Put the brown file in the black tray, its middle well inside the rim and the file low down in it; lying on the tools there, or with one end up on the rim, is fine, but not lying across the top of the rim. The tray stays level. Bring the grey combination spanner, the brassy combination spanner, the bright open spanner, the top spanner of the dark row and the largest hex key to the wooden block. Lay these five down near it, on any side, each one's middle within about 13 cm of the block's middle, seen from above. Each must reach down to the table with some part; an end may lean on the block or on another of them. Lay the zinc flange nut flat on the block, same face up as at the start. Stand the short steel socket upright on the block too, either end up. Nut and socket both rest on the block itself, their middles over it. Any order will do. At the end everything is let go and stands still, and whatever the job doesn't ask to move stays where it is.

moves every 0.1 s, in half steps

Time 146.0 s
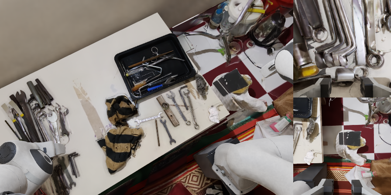C573 R621682333500600498589500546023e609596219 L389746254500600500596500528037e433601211

L497522501
L497522501
L499520502
L498520504
L497518503
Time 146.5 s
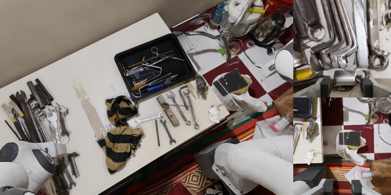C573 R621682333500600498589500546023e609596219 L389749254500600500596500528037e431602213

L497516503
L497512503
L497510501
L497506501
L497504501
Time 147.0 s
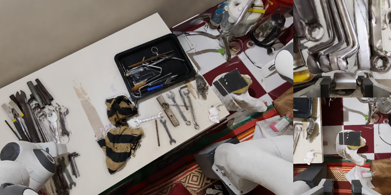C573 R621682333500600498589500546023e609596219 L389750254500600500596500528037e430603214

L497504501
L497502501
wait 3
L500502500500502500463
L500500500500502500463
L500500500500500500475
L500500500500500500475
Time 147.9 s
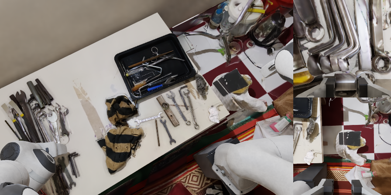C573 R621682333500600498589500546023e609596219 L389750255500600500596500527026e430603214

L500500500500500500475
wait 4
L500492500
L500484500
L500460500
L500434500
L506428500
L514428502498502499490
L548446515498508499490
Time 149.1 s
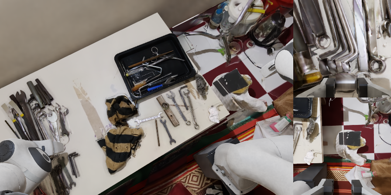C573 R621682333500600498589500546023e609596219 L388744257499600501597501525026e433601211

L575464527498514499490
L615478547496522498490
L640484564496528498490
L650488573496532498490
L648488572496532498490
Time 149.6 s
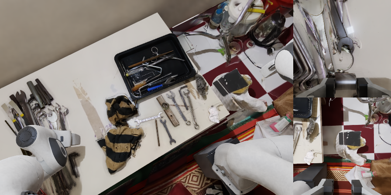C573 R621682333500600498589500546023e609596219 L407742269500600502600500509026e440599212

L612498553496524498490
L579506539496518500490
L538522518496508500490
L513538505
L502544501
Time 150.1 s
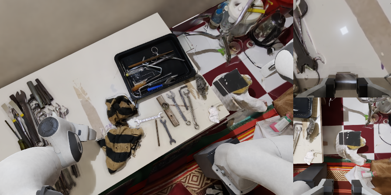C573 R621682333500600498589500546023e609596219 L420745276501600501600499498026e444601216

L497544501
L499532502
L498520504
L498508504
hold
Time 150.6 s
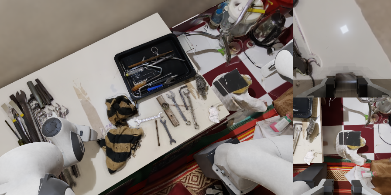C573 R621682333500600498589500546023e609596219 L420750276500600500600500498026e443604220

hold
hold
hold
L503498499499500502514
L501498498499500502513
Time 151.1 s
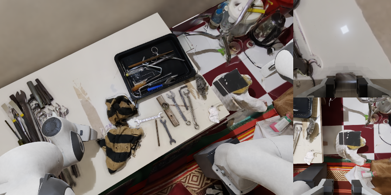C573 R621682333500600498589500546023e609596219 L420750276500600500600500499031e443604221

L501498498500500500513
hold
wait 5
L501490498
L503482499
L503454499
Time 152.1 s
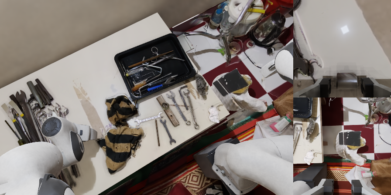C573 R621682333500600498589500546023e609596219 L420749276500600500600500499038e443603220

L503428497
L503420493
L503422488496496498500
L503444482493486497500
L506466481490478494500
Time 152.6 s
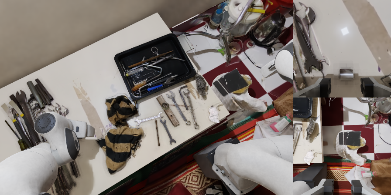C573 R621682333500600498589500546023e609596219 L420739278501600501600499502038e444598212

L508484482485464489494
L509494484481452483494
L506496492478442480500
L503494499479438478500
L500494504479434478500
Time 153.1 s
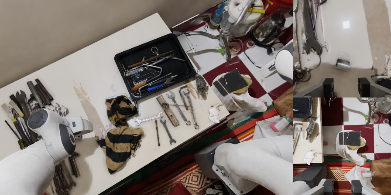C573 R621682333500600498589500546023e609596219 L421737275511599492594492533031e444597211

L500498504477434477500
L500502504477432477500
L501506507478432476500
L501508509478432476500
L501508509476434475500
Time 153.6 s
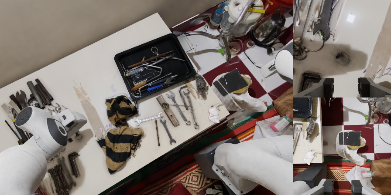C573 R621682333500600498589500546023e609596219 L421736274528595488570488570031e442598212

L502506512476434475500
L502506512476434475500
L504506512478434476500
L504506512478434476500
L504504512479436476500
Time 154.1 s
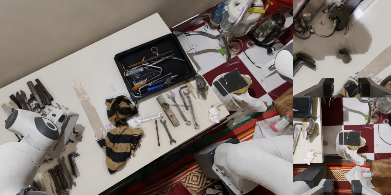C573 R621682333500600498589500546023e609596219 L421737274545589491534492594031e439600214

L504502512479436476500
L504502512483446478500
L504502512486456481500
L504502512491470485500
L504502512494480489500
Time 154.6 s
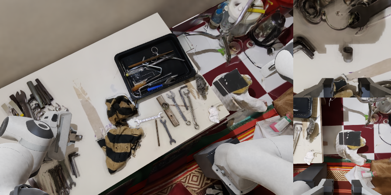C573 R621682333500600498589500546023e609596219 L421737274554584498505499600031e437601214

L505500513496490490500
L504500512499494493500
L504500512499496493500
L504502512500496494500
L502502510
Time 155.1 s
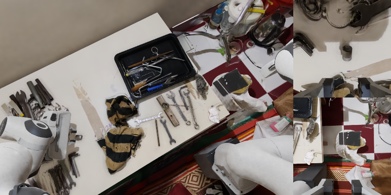C573 R621682333500600498589500546023e609596219 L421736275556583500501500600031e437602215

L501504507
L502502505
L503502503
hold
hold
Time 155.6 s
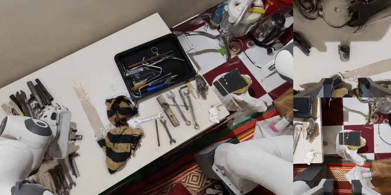C573 R621682333500600498589500546023e609596219 L421737276557582500500500600031e437602216

hold
hold
hold
hold
hold
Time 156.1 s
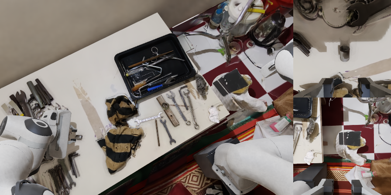C573 R621682333500600498589500546023e609596219 L421737276557582500501500600031e437602216

hold
L501504498
L500510496
L500514496
L500518496500496500500
L498522495
L497522497
L494524498
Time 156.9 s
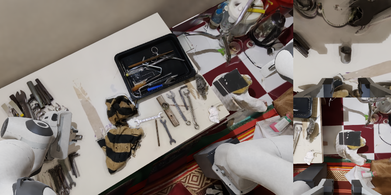C573 R621682333500600498589500546023e609596219 L422739276558581500500500600031e436603217

L494524500
L494522500
L495524502
L494524504
L494522504
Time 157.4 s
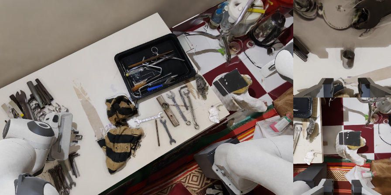C573 R621682333500600498589500546023e609596219 L422742275558581500500500600031e435605219

L495524507
L495526507
L495524507
L497526507
L497526507
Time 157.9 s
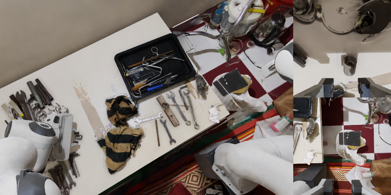C573 R621682333500600498589500546023e609596219 L421745274558581500499500600031e435606221

L499524508
L498524510
L500526511
L498524510
L499522508
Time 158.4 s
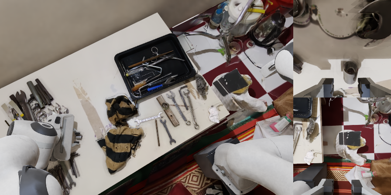C573 R621682333500600498589500546023e609596219 L422748275558581500500500600031e434608223

L499522508
L499518508
L499516508
L499512508
L499510508
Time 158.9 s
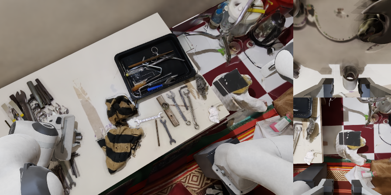C573 R621682333500600498589500546023e609596219 L422750274558581500500500600031e434609224

L498508510
L497508507
L497506507
L498504504
hold
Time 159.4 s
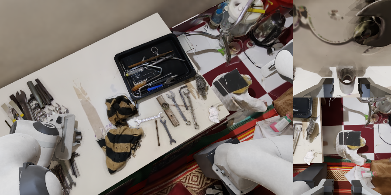C573 R621682333500600498589500546023e609596219 L421751276557582501499500600031e433610224

hold
hold
L500500500499500502469
L500500500499500502469
L501500498498500499481
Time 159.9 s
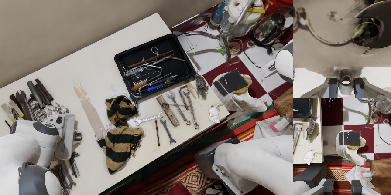C573 R621682333500600498589500546023e609596219 L421751276557582501499499600019e433610224

L501500498498500499481
L501500498498500499481
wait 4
L501492498
L501486498
L503454499
L503424499
L516380502500500506490
L531346504501500513490
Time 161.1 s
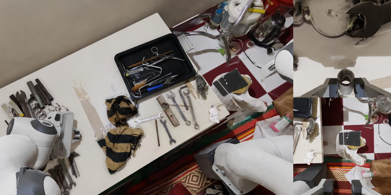C573 R621682333500600498589500546023e609596219 L421744278556583500499501600019e435606220

L572344504501500529490
L612354501502502542490
L653396503502502559490
L680432505504502569490
L682464506503502571490
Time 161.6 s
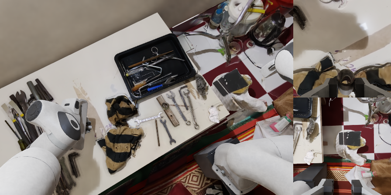C573 R621682333500600498589500546023e609596219 L442725284529596498500502600019e450594205

L635482497505500552490
L613490499506500548490
L571492497506498537490
L578492504505498541490
L569492505505498535490
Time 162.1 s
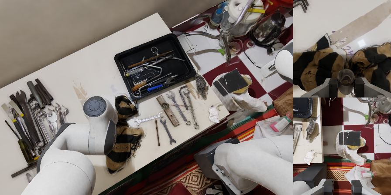C573 R621682333500600498589500546023e609596219 L464724286499600499502501600019e459593203

L600492515506498544490
L578494515503498534490
L604496526501498546490
L626498535500500556490
L652500546502500568490
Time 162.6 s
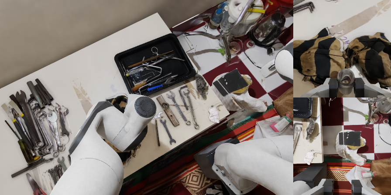C573 R621682333500600498589500546023e609596219 L483722288471596500502500600019e467595206

L677504554502500574490
L684512557503500577490
L682522562503500577490
L664538564503500572490
L647550563503498566490
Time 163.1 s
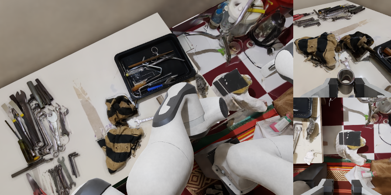C573 R621682333500600498589500546023e609596219 L517722293432573503505500600019e490611218

L609564556502496553490
L579570550501496539490
L541572541501496524490
L519568534502496516490
L505560526502498510490
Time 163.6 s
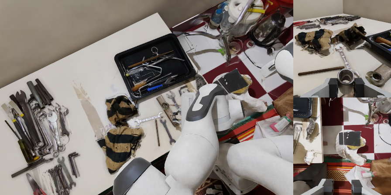C573 R621682333500600498589500546023e609596219 L529737298420559502504502600019e506633227

L501552520503498508490
L503542514502500505490
L504536510
L504526510
L504518510
